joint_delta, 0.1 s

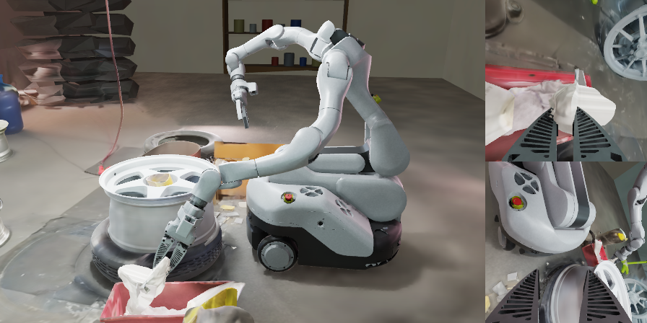R joints 63 -48 -153 -62 -71 79 -63, 402 -252 534, -21 71 -68, 24 71 66, 84. L joints 42 45 7 -67 -119 -6 47, 543 649 268, 43 38 -81, 87 5 49, 28. Camera 109 1775 1073, 14 -93 -34, -99 -15 0

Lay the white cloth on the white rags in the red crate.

R500500500500500500500502 L508505506491499501537490
